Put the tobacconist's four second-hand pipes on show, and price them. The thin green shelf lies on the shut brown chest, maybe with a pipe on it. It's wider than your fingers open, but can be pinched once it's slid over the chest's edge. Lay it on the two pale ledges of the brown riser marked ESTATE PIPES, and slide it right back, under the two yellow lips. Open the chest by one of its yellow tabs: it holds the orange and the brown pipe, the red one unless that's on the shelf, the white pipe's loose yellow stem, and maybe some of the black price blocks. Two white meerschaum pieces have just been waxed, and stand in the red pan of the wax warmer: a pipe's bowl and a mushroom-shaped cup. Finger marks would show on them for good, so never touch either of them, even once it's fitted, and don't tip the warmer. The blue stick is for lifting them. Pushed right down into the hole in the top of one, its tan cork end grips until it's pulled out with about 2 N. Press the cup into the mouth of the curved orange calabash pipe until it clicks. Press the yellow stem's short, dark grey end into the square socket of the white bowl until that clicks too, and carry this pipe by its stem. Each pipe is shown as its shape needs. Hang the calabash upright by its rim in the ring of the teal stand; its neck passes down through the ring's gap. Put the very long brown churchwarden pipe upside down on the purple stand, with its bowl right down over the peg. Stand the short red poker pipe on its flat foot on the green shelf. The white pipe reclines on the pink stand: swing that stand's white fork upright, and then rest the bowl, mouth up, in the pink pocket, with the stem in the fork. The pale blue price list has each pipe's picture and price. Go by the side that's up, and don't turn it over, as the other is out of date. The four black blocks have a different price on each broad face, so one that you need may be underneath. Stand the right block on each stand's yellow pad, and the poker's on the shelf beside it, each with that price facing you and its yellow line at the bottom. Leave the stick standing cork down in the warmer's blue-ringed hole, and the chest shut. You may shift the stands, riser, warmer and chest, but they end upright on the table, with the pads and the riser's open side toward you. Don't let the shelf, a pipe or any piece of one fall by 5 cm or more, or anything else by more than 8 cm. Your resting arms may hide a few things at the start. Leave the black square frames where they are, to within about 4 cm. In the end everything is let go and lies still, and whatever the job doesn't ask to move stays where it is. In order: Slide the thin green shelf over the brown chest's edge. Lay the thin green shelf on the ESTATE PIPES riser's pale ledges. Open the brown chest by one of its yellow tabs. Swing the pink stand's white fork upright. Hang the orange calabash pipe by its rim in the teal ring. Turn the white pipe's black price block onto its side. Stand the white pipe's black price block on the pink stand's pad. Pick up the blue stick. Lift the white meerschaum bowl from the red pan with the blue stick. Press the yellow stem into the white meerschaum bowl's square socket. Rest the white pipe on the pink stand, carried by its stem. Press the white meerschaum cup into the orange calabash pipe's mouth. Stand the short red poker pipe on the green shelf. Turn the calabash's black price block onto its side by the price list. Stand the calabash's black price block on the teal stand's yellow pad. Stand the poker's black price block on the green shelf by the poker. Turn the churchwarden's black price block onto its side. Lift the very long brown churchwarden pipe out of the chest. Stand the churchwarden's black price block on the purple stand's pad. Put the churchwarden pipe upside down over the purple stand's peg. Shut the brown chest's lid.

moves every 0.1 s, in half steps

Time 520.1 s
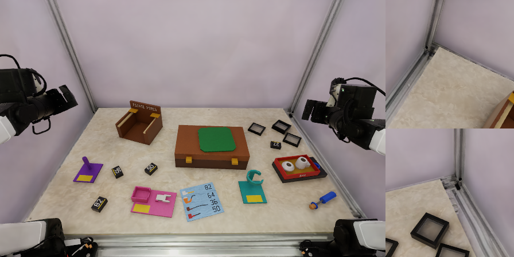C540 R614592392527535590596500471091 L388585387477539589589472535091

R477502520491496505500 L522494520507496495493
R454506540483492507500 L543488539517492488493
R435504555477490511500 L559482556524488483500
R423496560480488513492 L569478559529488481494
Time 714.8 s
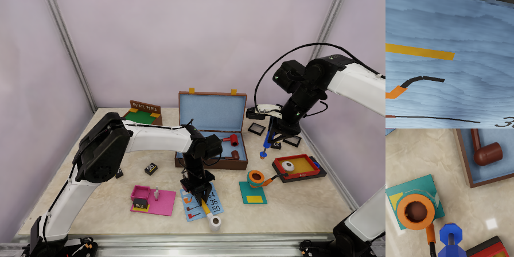C540 R562601362474596509528499596020 L510650332521590463589499546013

R573512538508528506490 L483422512525532477490
R557506533510522507490 L488430512521524479490
R555508529510520507490 L487430513521526479490
R556518523511520505490 L484432514521526479490
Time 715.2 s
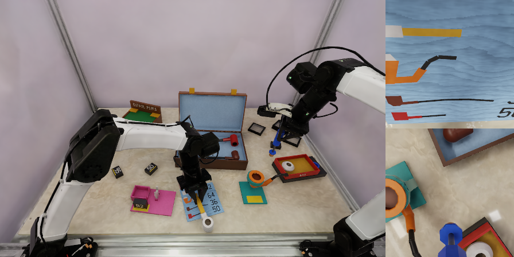C540 R573604367475596513540498592020 L507647331519592465594493534013

R572526522509526504490 L476430513522530478490
R557516519511522505490 L484432514520524478490
R558516518511522505490 L482432514521526479490
R560520514511522505490 L482434514521528479490
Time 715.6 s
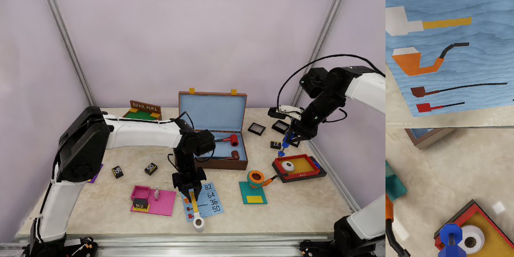C540 R583608369477596517552497586020 L502644331518593467597489522013

R574528512511528505490 L475436510523532480490
R557520510509522504490 L481438511520524481490
R539534506509514504490 L479436512521530479490
R525550503509510504490 L471436510523536480490
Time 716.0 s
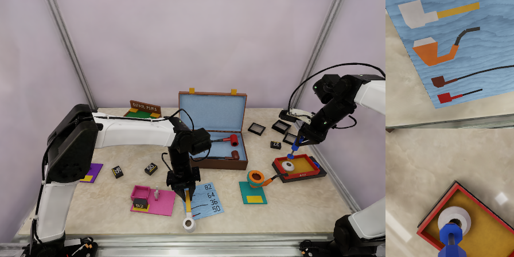C540 R592613370479596519562497579020 L498641330517594469598486510013

R519550498507506504490 L474442512520532481490
R513528502509506504490 L468442511522538482490
R503502513513502504490 L468442511525544481490
R499494511513500504490 L460444509528550480490
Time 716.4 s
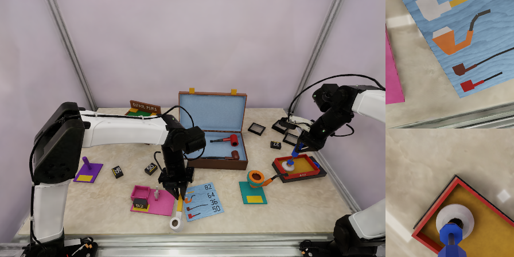C540 R594620369480596519563498577020 L492638329514595472598483489013

R500494504509500504490 L458442508528554480490
R499496502507500504490 L463444513528556480490
R498496499507500504490 L465448516527556482490
R498496499507502504490 L468454515526558484490
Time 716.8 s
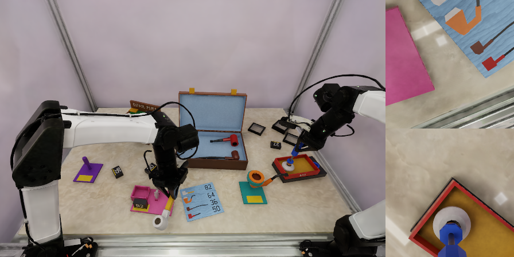C540 R594619370480596521563496578020 L486635328511596475592481466013

L468458515526558484490
L471458517526558484490
L474458521526558484490
L480458523525558486490
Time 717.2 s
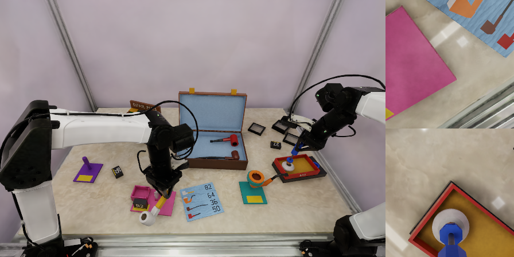C540 R594618370478595524563495577020 L480634328507598479579482442013

L481462524525558486490
R501504498 L483464525524558487490
R501504498 L485466526524560487490
L489464528523560489490
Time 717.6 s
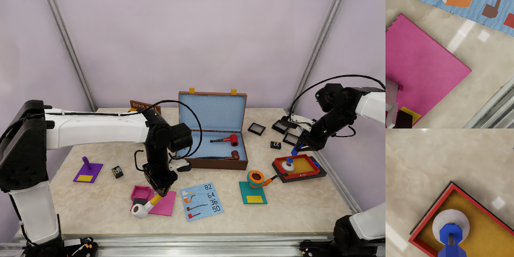C540 R594619370478595524563495577020 L477634330503599484558485420013

L491466531521560488490
L493466532521558490490
L495466533521558490490
L498464535521560490490
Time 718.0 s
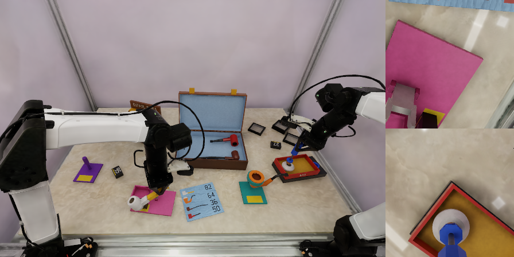C540 R594619370478595524563495577020 L474634332500599487537488408013

L500464536521560490490
L502464537520560492490
L504462538520560492490
L506474538519554494490
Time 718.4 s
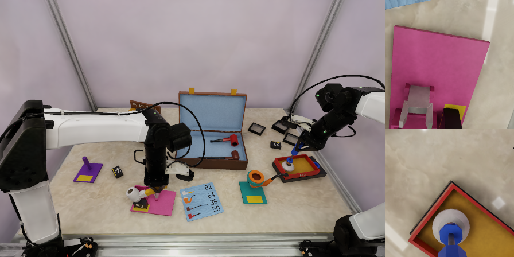C540 R594619370478595524563495577020 L472634334495599491507491401013

L507484535517546493490
L509490531517534493490
L511496528513522491490
L513502524513512491490
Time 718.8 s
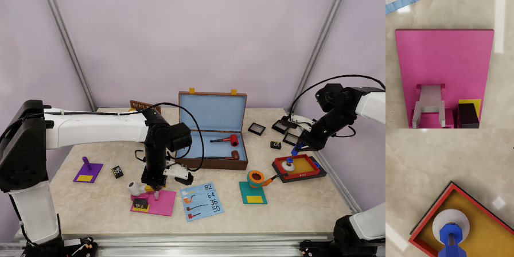C540 R594619370478595524563495577020 L471634336494600494491494401013

L514506522512506490490
L515508523512504490490
L518508522512502490490
L518504522512502490490
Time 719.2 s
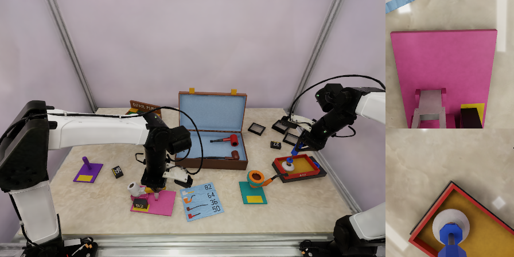C540 R594619370478595524564495577020 L471637336493600495489494401013

L518500522510500489490
L516494521510500489490
L516490521510500489490
L514490520510500489490
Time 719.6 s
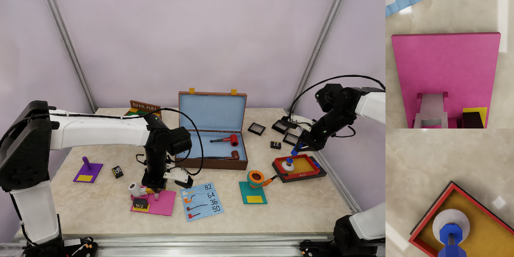C540 R594619370478595524564495577020 L471638336494600495489494401013

L515490519510500489490
L514490518509500491490
L509490513508500493490
L505488509505500494490
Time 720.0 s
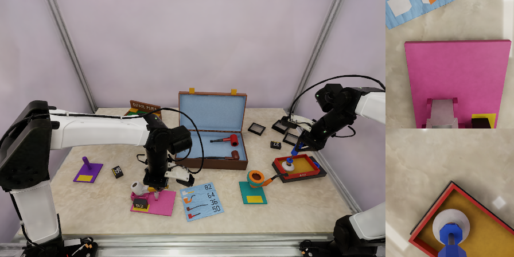C540 R594619370478595524564495577020 L473638338496600498489497401013

L504488506
L501490503
L500490500
L501492498
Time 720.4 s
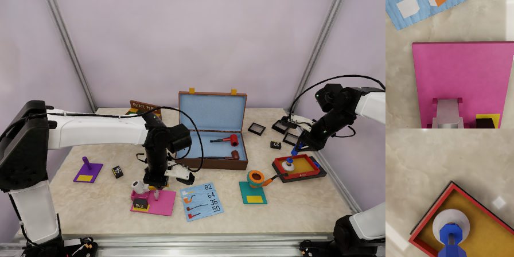C540 R594619370478595524564495577020 L473637339498600499489499401013

L499496497
hold
hold
hold
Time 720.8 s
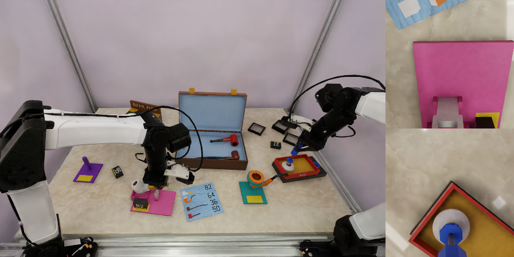C540 R594619370478595524564495577020 L473637339498600499489499401013

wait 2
R504500500 L500504500
R508500502 L502506501
R506500501 L502512501
L504520502
L504526502
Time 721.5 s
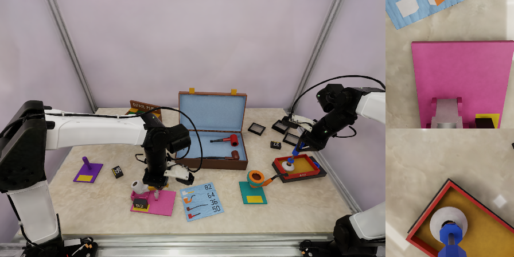C540 R595619370479595524565496576020 L473638339498600499489499401013

L503528504
L504528504
L505530503
L504526504
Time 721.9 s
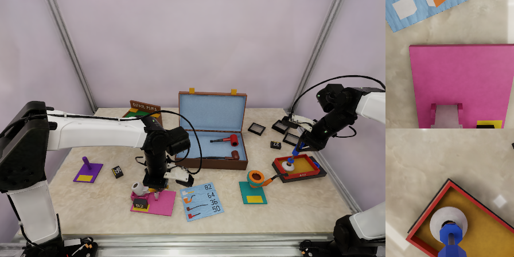C540 R595619370479595524565496576020 L473640339499600500489499401013

L505528503
L504530502
L504528502
L502526501
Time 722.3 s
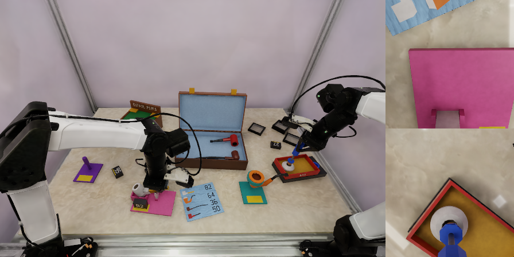C540 R595619370479595523564495577020 L473641339500600500489500401013

L504522502
L502520501
L500520500
L500520500
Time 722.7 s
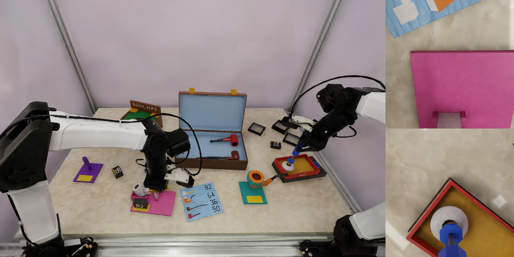C540 R595619369479595523564495577020 L473642339500600500489500401013

L500518500
L500512500
L500506500
L500506500
L500506500
L500506500
L500506500
L500506500
L500504500
L500504500
L500504500
L500504500
L501504498
R502502501498500499490 L501504498500500500514
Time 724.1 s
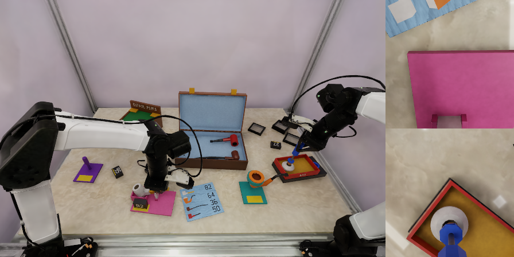C540 R595619370478595523564496577020 L473643339498600500489500401013

R501506503 L500504500500500500510
R502512501496500500490 L500504500500500500509
R500516500493500501490 L499496497
R500518500491500500490 L502488501
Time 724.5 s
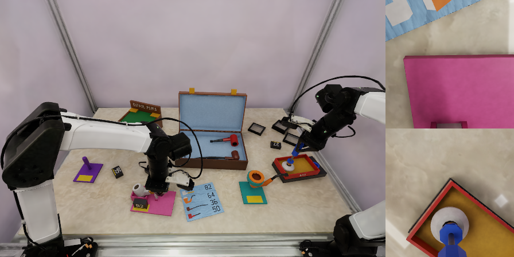C540 R595620370478595522564497577020 L473646339497600499489499401023

R500518500491500500490 L502488501
R500512500 L502488501
R501508498 L502488501
R501506498 L502488501
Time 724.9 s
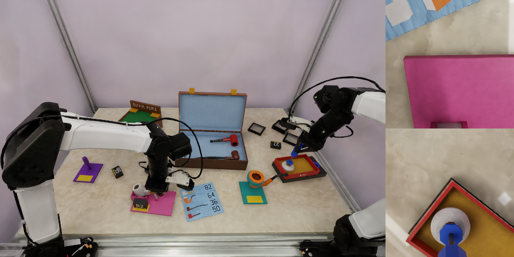C540 R595621370478596520564498577020 L473645339497600499489499401023

R502506496 L502488501
R502506496 L502488501
R501506498 L500492500
R502506496
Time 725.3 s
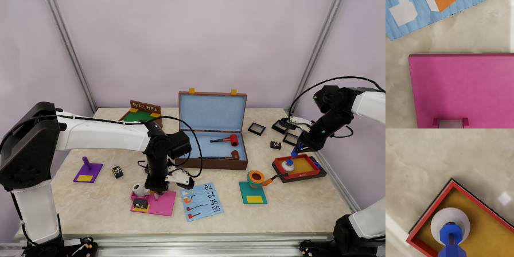C540 R595621370478596520564499577020 L473644339498600500489500401023

R502506496
R502506496
R502506496
R502506496
R502504496
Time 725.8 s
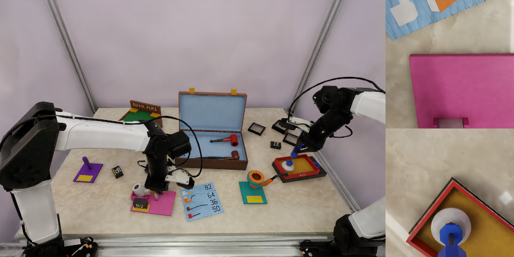C540 R595622370478596519564499577020 L473644339499600500489500401023

hold
hold
hold
hold
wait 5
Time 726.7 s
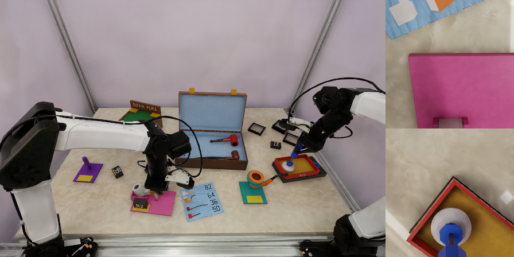C540 R595622370478596518564500577020 L473644339498600500489500401023

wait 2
R499500502 L494476495498500504500
R496502503 L487450489495500506500
R498504504498498499490 L492420494497500505500
R497508505 L502400501
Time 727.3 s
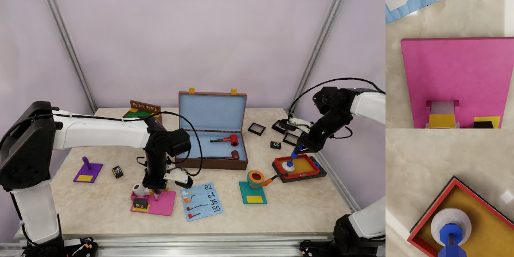C540 R595622370478596518564500577020 L471641338495600498489497401023

R497508505 L504404502502500496500
R497510505496498500490 L501416498
R497512505 L497432496501500498500
R498512508 L499442497
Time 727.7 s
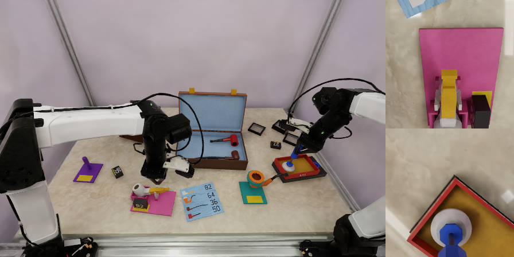C540 R595623370478596517563501577020 L472627339497600499489499401023

R496510507 L500450500
R498508508 L502454501
R498508508497500501490 L505460503
R498508508 L505464503
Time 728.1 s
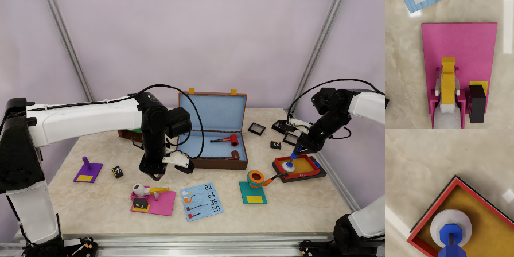C540 R595624370478596516563501577020 L472622339496600499489499401023

R498508508 L505472503502500496500
R498508504496500498490 L504480502
R499512502495500497490 L504486502
R501514498492500498490 L505488503
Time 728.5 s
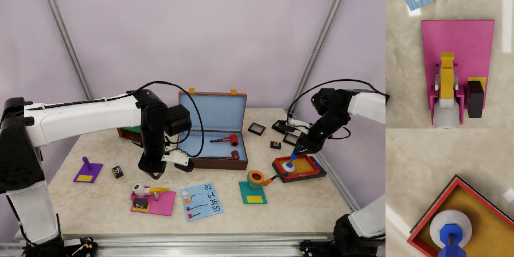C540 R595624370478596516563502577020 L472621339496600499489498401023

R502516496492500498490 L507488504
R502516496492500498490 L509488504
R502516496492500498490 L507488504
R502516496492500498490 L505490503
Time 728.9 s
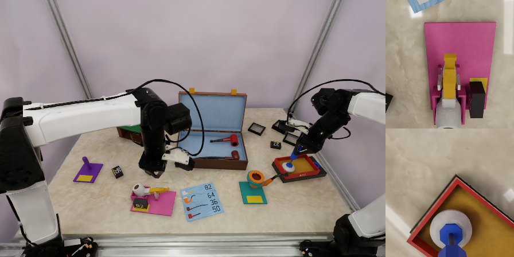C540 R595624370478596516563502577020 L473620339497600500489499401023

R502516496492500498490 L502496501
R502516496492500498490
R502516496492500498490
R502516496492500498490
R502516496493500496490
R502516496493500496490
R502516496493500496490
R502516496493500496490
R502516496493500496490
R502516496493500496490
R501504494496500498490 L525514512507498495500
R499494493503500499490 L549530527514496489500
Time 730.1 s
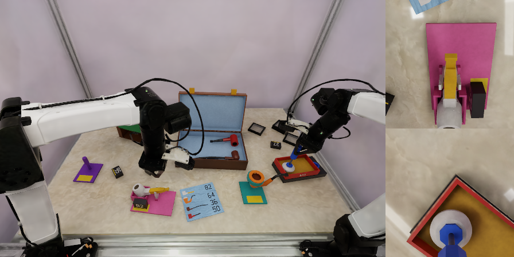C540 R595624370478596515563502577020 L473619340499600501489500401023

R498484490507500499490 L573542538523494485500
R498484490507500499490 L563544535520494487500
R499468488507502499490 L571556533521492488505
R500452491509504500490 L574570534521490488505
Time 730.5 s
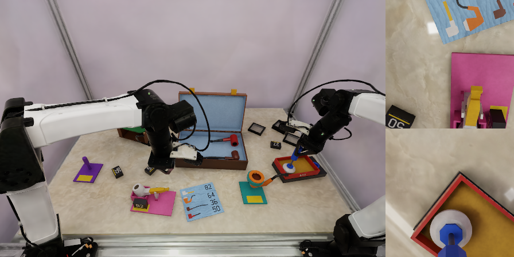C540 R595624368478596515563503577020 L481621344508599509492510401025

R499438493509506500490 L585578540525488486500
R500438500512506499490 L571568533521490490500
R483430503512510499490 L577564534522488486500
R464428500507516499490 L582562534525486481500
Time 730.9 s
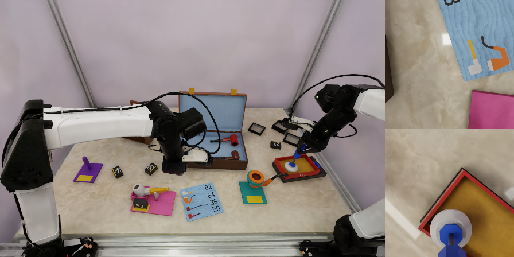C540 R595619367478596515565503576020 L491626348515597518496519402027

R453424499505520498490 L588566534526486479500
R434430494506520496490 L590570529525486477506
R426442488504524496490 L592564530526484475506
R420452481504526496490 L593560528525482472500
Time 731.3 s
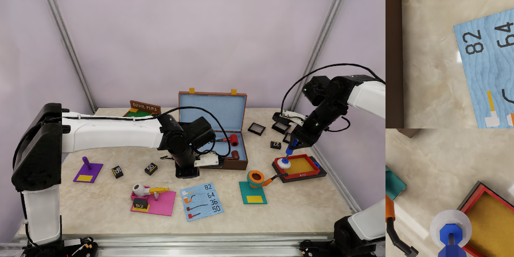C540 R584613365480597514567503574020 L502633351524593528503529404032

R445458489506524496490 L573548525520486478500
R450456489510524498490 L570546521520486478500
R447454485511522501490 L567546518519484476500
R433450478511520501490 L573548514520484472500
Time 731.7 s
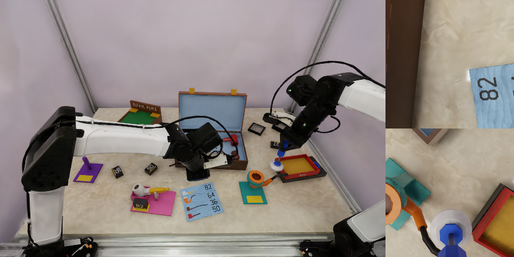C540 R576611362483598513572503569020 L510635353531588536510534407032

R439450483513514502490 L563548509517486479500
R443450481514516503490 L563546509516486477505
R443454476516516503490 L564540509518484473505
R432454466515514505490 L567540509518482469500
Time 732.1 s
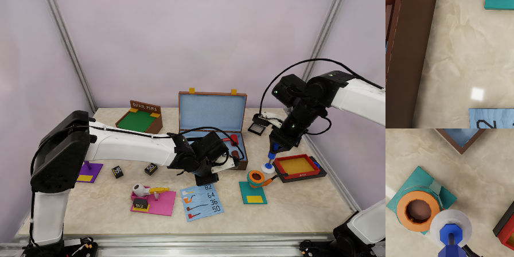C540 R564608356484598513573503569020 L519639354539581543519539410037

R445454475514512507490 L555540505515486474500
R464476487514514507490 L563538500516484468500
R479502494515512505490 L572536500518482460500
R487504500515510505490 L580534492518478451506
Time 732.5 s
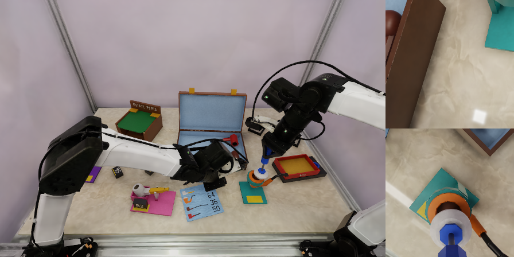C540 R558609350484598513574503567020 L527641354547573549528541413038

R487498505515506505490 L582536487518478446506
R488480516518508509490 L576528482516476441506
R490482515514506507490 L571516484515476438500
R490482515514506507490 L561506481512476435500
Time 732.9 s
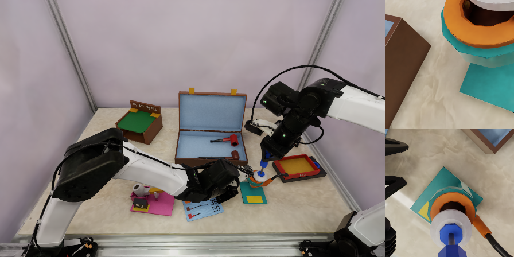C540 R558610350484598514575503566020 L537646350558559556542538417045

R491480513515504505490 L554500477509476433500
R492482512513504504490 L543498472507476432505
R494486508510502503490 L536496469505478431505
R497492505505502503490 L522498478504482446500
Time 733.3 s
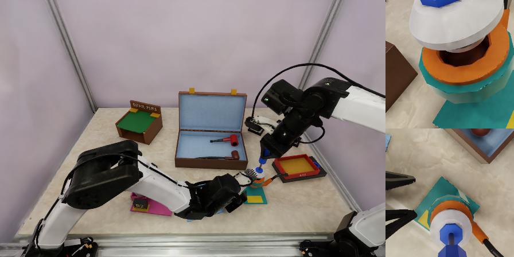C540 R557608351482596519576501566020 L543646346566544561554528421049

R500498504 L513496478501484449500
L507494481500484451500
L502496479499484453500
L499508479500488464500
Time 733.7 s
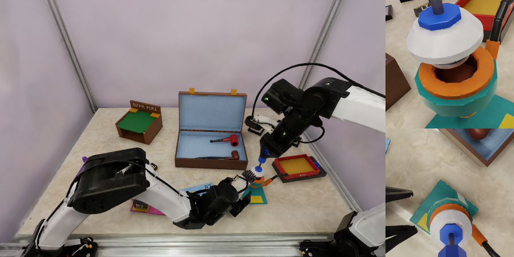C540 R557608352481596521576501565020 L546643343571529565563516424049

L495510479498490468505
L492508480498490468505
L490508479496490467500
L490512475496490467500
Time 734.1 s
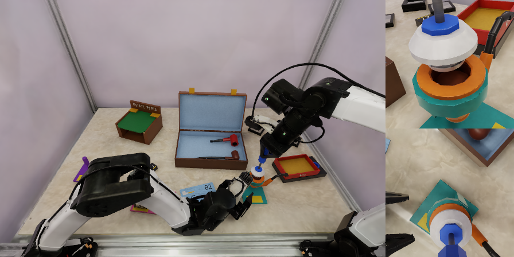C540 R557608352481596521576501565020 L547642341572521566566508425054

L490516475496492471500
L489516481497492479500
L487516489499492484500
L486516493499492488500
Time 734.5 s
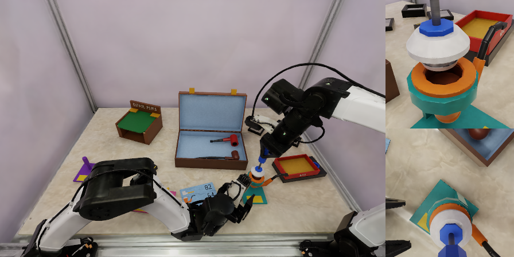C540 R557608352481596521576501565020 L547641339573517567567503426054

L486520493498494490500
L487524491499494493500
L489524490498496495500
L495512493500498496500
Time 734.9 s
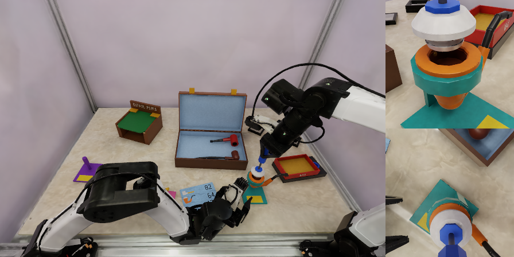C540 R557608352481596521576501565020 L545645338571516568569502427054

L499494497501498494500
L501486503501500494500
L503488504
L502494501
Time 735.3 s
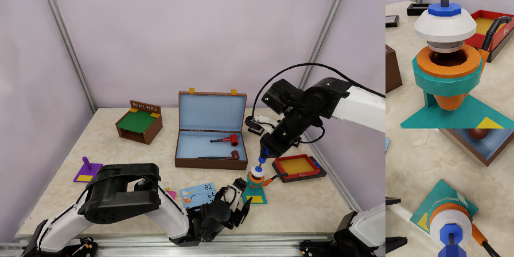C540 R557608352481596521576501565020 L545644338571514569569500428054

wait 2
R501500498
R502500496
R501504498
R501506498499500497490
R497510501497500496490
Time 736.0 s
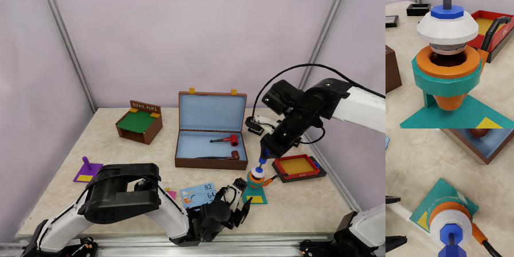C540 R557608351482596520576501565020 L546644338572514568569500428054

R495510506
R492512507496500496490
R491514509496500496490
R490516511494500495490
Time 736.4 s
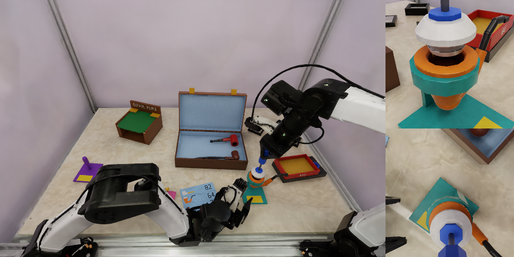C540 R557609351483596520576501565020 L546644338572514568569500427054

R488514512496500496490
R491514509498500499490
R496512504503500504490
R497514501506500505490 L502496501
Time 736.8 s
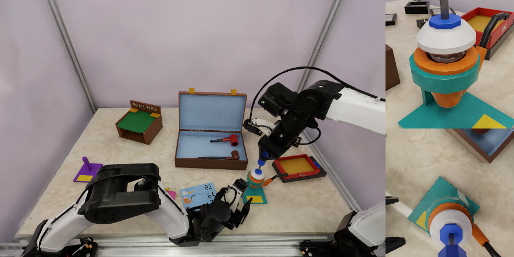C540 R557611352484597518576501565020 L546645338572515568569500427054

R500514500508500506490 L502494501
R499504502506500505490 L502494501
R496504503 L502494501
R495504506 L502494501
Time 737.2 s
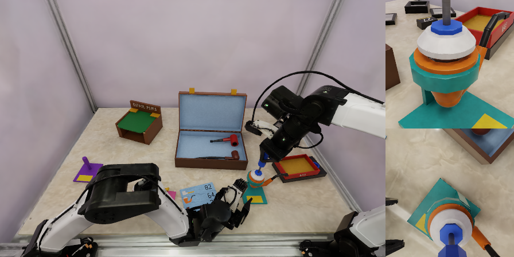C540 R557612351481596521576501565020 L546645338572515568569500427054

R495504506 L502494501
R495504506 L502494501
R496504504 L503494499
R496504504 L502494501
R496504504 L502494501
R496504504 L502494501
R496504504 L501494498
R496504504 L501494498
R496504504 L502496501
R496502504
R496502503
